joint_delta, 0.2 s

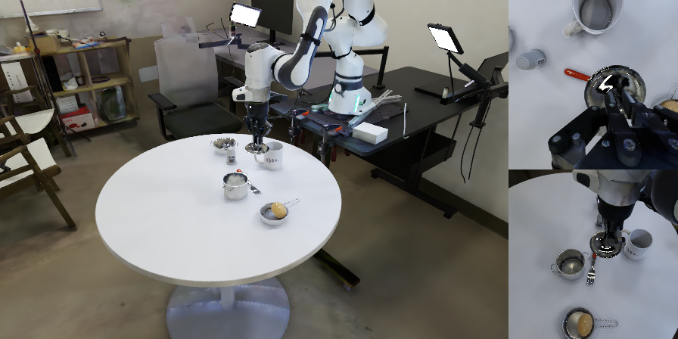R joints 35 26 -27 -130 26 153 -25, 531 60 177, 1 2 -100, -22 97 2, 16. Camera 1220 1002 799, -49 -69 -54, -81 58 0

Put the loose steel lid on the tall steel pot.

R463644521714498412503484
